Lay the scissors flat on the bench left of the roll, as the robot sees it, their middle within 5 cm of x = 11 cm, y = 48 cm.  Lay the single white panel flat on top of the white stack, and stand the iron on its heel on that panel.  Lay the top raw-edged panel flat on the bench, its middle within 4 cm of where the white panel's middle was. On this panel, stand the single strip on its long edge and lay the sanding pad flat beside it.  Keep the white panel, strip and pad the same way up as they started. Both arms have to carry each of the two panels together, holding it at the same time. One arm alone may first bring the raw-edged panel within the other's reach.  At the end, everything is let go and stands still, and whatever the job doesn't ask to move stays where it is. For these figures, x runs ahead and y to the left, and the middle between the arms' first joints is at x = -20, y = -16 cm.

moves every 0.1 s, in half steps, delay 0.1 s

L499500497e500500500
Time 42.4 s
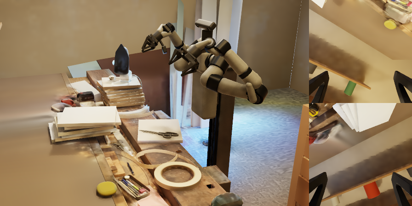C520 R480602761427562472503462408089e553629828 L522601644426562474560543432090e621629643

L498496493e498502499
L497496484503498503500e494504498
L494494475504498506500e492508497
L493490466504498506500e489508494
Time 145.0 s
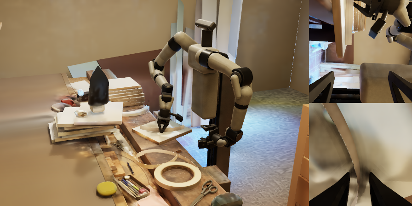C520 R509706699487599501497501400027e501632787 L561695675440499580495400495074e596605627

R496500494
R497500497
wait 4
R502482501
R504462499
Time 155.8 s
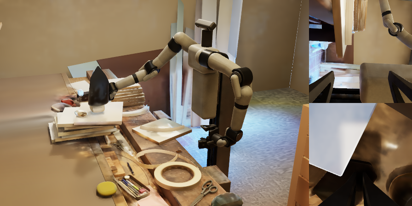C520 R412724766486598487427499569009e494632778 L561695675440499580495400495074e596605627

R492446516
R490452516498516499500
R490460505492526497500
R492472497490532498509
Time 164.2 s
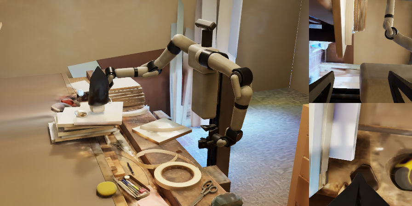C520 R408701764477593470455517588000e498634788 L561695675440499580495400495074e596605627

R503500499503492499540
R506504502504484495540
R510510508507476492540
R507506515510472491540
R507504515510470491534
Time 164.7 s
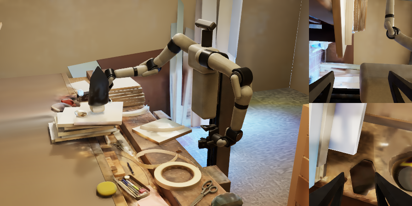C520 R412706765488595471443517581054e496630787 L561695675440499580495400495074e596605627

R506504513508472490521
R504510508505480493506
R504518501500486494500
R505516487497490497500
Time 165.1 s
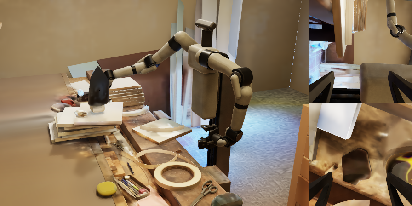C520 R413709769497597474434518573074e493625785 L561695675440499580495400495074e596605627

R505514487496496499500
R500512489
R501514492496498499500
R503512492
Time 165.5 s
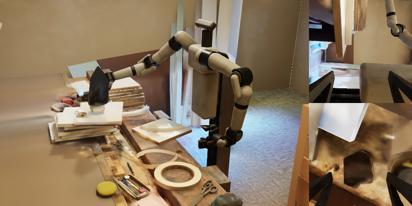C520 R414712768499596473433519571074e493625783 L561695675440499580495400495074e596605627

R503510492
R499508491497496501500
R499512491496498501500
R502514494
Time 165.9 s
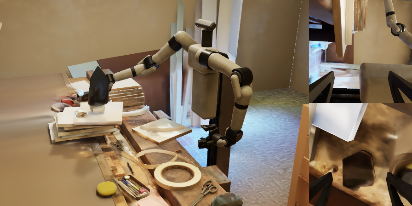C520 R414714768499596471433521571074e492626781 L561695675440499580495400495074e596605627

R503508492
R501504492
R498500493
R498500493
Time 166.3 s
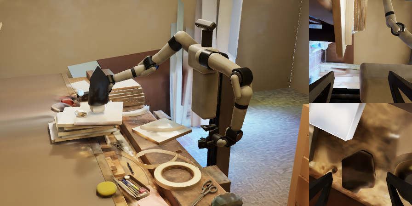C520 R415715768500596471433521571074e492626780 L561695675440499580495400495074e596605627

R498498493
R498498493
R499498496
R499498496
hold
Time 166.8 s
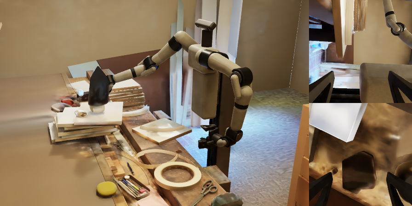C520 R414715767499596471432521570074e492627780 L561695675440499580495400495074e596605627

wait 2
R503506499
R504512499
R504514501
R503514499502500501500
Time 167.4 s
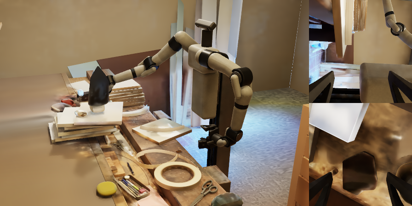C520 R415716767500595470432522570074e493627780 L561695675440499580495400495074e596605627

R504514499
R504514499504500501500
R503516503506502502500
R503514499508502503500
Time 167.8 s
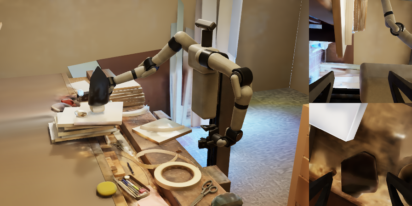C520 R416719768499596472432520571074e493628779 L561695675440499580495400495074e596605627

R503512497
R504512495506502502500
R503514499508502503500
R501510496
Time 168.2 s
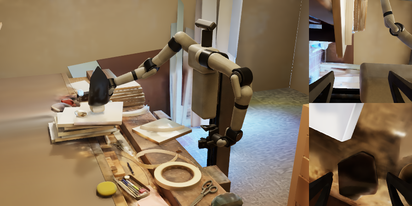C520 R416721767497597477433516572074e493630779 L561695675440499580495400495074e596605627

R503510497506502500500
R503510499508504503500
R502512501509504503500
R503512499508502503500
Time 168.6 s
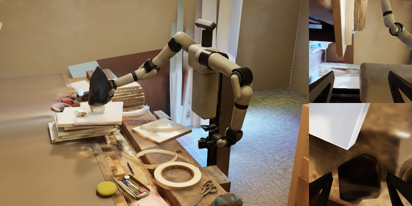C520 R417723766496598480434512574074e494631778 L561695675440499580495400495074e596605627

R501510503508502501500
R503510499508502501500
R501506498508502503500e503508497
R498502499506502502500
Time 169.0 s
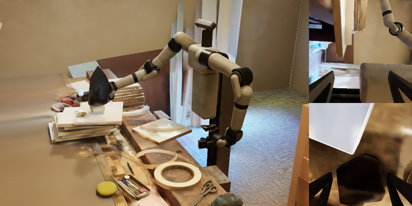C520 R417725766495599485435508575074e494632776 L561695675440499580495400495074e596605627

R499504502506502502500
R501506503
R499504502
R501506498
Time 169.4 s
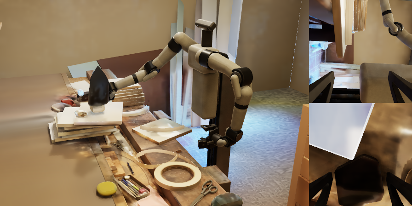C520 R418726766494599487435506576074e494633776 L561695675440499580495400495074e596605627

R498506499
R499508504
R499504502
R500500500
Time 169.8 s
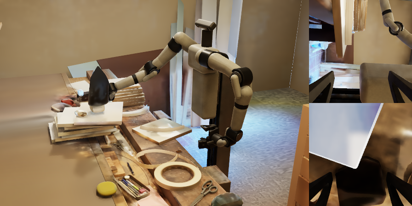C520 R417726766494599487435506576074e494633774 L561695675440499580495400495074e596605627

hold
hold
hold
hold
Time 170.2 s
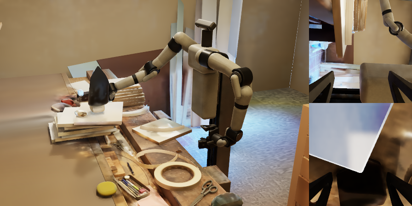C520 R417726766494599487435506576074e494633774 L561695675440499580495400495074e596605627

hold
R501500504
R501500504500500500460
R501500503500500500460
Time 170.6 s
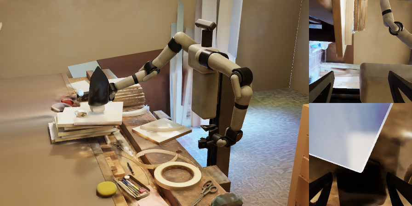C520 R417726766494599487435506576062e494633775 L561695675440499580495400495074e596605627

R500500500500500500460
R500500500500500500460
R498498499500500500460
R498498499500500500460
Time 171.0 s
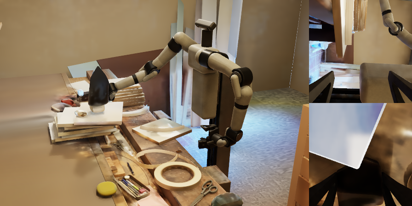C520 R417726766494599487435506576058e494633775 L561695675440499580495400495074e596605627

hold
hold
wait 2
R490494505496504501490
R482486508490506503490
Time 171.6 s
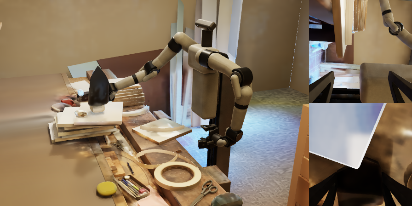C520 R417726766494599486436507577058e494632775 L561695675440499580495400495074e596605627

R479478505488506504490
R476470502485506505490
R473458499485504505490
R473450499487504506490
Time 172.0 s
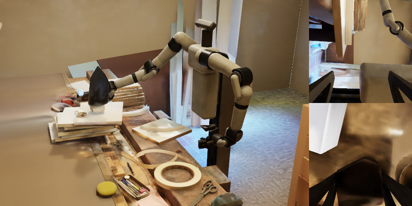C520 R414723768491597479439512579058e493631777 L561695675440499580495400495074e596605627

R477440498492502505490
R484440498494502504490
R490434505
R497430509501502504490
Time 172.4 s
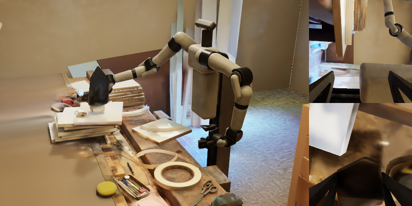C520 R411711767489596474440514579058e494629784 L561695675440499580495400495074e596605627

R503434516501500503490e515494552
R513446524
R514478520
R509494512
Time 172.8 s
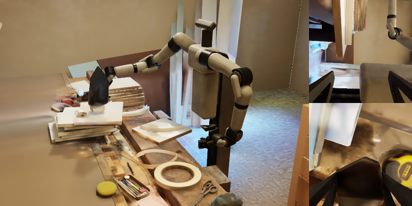C520 R411699771486596476440511579058e496627791 L561695675440499580495400495074e596605627

R504500495
R505502493
R505502493
R505502493
R503500492
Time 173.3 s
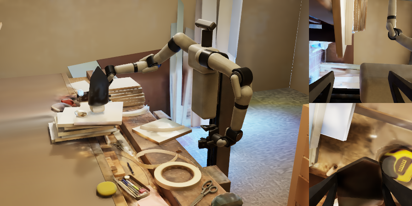C520 R411700771487596476440512579058e496627793 L561695675440499580495400495074e596605627

R501500496
hold
hold
hold
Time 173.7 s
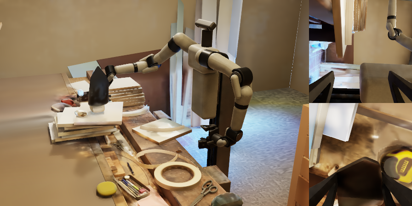C520 R411700771487596475440512579058e497626794 L561695675440499580495400495074e596605627

hold
R515490512493494495490
R530478522486490493490
R542474537489484494490
R554482539497478497490
R563490519502476501490
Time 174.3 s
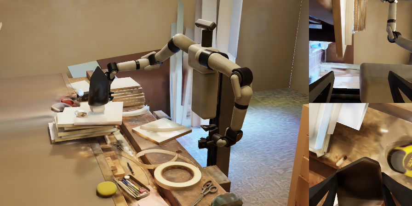C520 R419694773494594466432522570058e501624803 L561695675440499580495400495074e596605627

R570498506505476504490
R568502495507482505490
R565502492509486505490
R559500483508490507490
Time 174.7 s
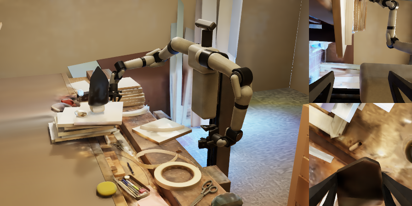C520 R433694770497594467422518560058e509623814 L561695675440499580495400495074e596605627

R561502478507492505490
R561504473506496502490
R558502470e525528513
R555498467502498501490e523530508
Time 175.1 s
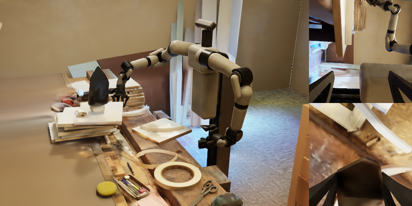C520 R446693763496595470419514557058e515625818 L561695675440499580495400495074e596605627

R558502464
R557502459503494499490
R554500458503492499490
R552496455503488499490
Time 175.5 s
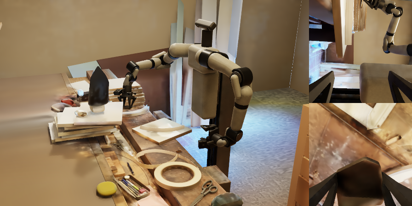C520 R456692756498596471418514555058e517629819 L561695675440499580495400495074e596605627

R553498453503486497490e493492495
R552500455505482498490e483478494
R541490457506478502490
R531486462507474505490
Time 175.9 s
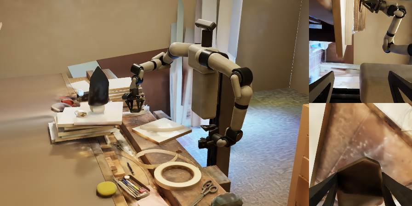C520 R469694746506596473412518544058e515629817 L561695675440499580495400495074e596605627

R535492462509472505490
R540494461509470503490
R537490456507468505490e467460475
R537488458508466507490e463454472
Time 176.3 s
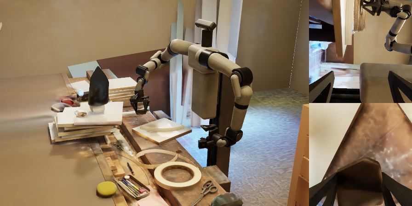C520 R483695738513598483404517522058e510623813 L561695675440499580495400495074e596605627

R530488460507466509490
R528486459507466511490
R538490459505466508490
R540488461503468510490e474468465
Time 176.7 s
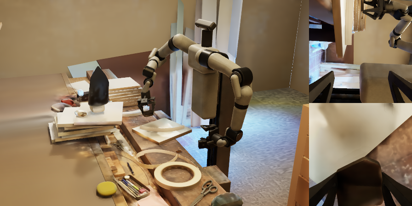C520 R491694732513599490401513502058e505618808 L561695675440499580495400495074e596605627

R541486464500470511490e476466468
R533488461497476514490
R537496458493480512490
R530524458492488510490
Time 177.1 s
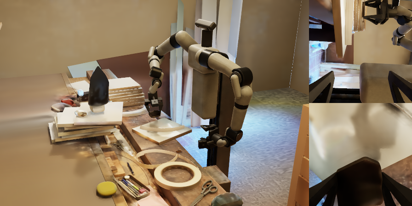C520 R501693725509599491402508485058e502617802 L561695675440499580495400495074e596605627

R518548462494496506490
R505554470e491530467
R503548475e489516466
R496532482
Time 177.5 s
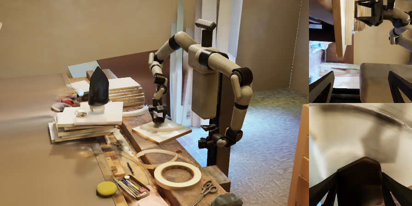C520 R506703720509599490402508483058e502623798 L561695675440499580495400495074e596605627

R488524485
R489516494499500504520
R492508497501500503520
R494502498499500502519
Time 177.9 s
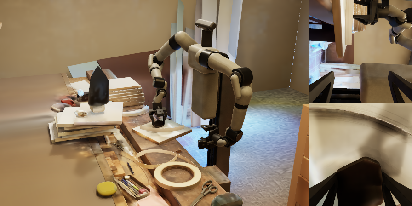C520 R504705718508599489402506483073e501624795 L561695675440499580495400495074e596605627

R495500496
R494500500
R494502498
R494500500
R494476500
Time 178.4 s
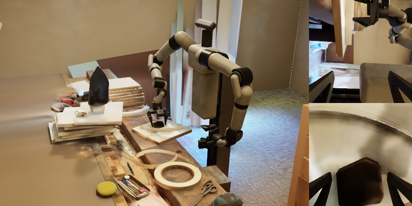C520 R504705718508599489402506483076e501624795 L561695675440499580495400495074e596605627

R496452501
R498434506
R493430514e488436510
R493436525e491422518
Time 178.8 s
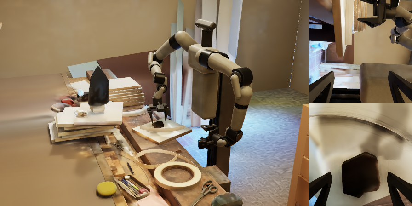C520 R505695718509599488402506483076e500619797 L561695675440499580495400495074e596605627

R487440529
R491464520
R500488511
hold
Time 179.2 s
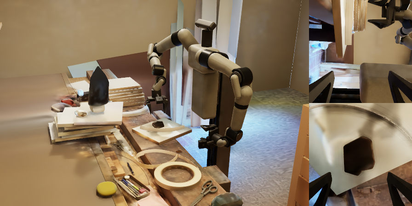C520 R502688722506599489402504483076e500610800 L561695675440499580495400495074e596605627

R504500499
R504500499
R504500499
hold
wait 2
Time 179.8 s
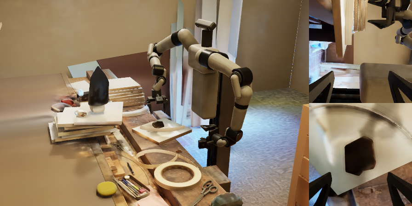C520 R503688722507599489402505483076e500609800 L561695675440499580495400495074e596605627

hold
hold
hold
hold
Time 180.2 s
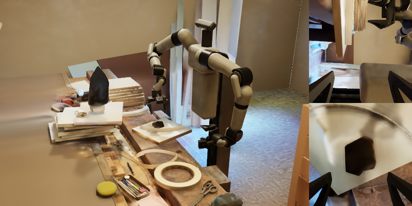C520 R503688722507599489402505483076e500609800 L561695675440499580495400495074e596605627

hold
hold
hold
hold
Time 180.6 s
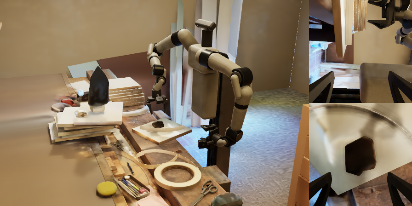C520 R503688722507599489402505483076e500609800 L561695675440499580495400495074e596605627

hold
hold
hold
hold
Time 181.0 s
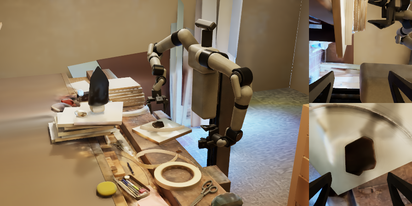C520 R503688722507599489402505483076e500609800 L561695675440499580495400495074e596605627

done
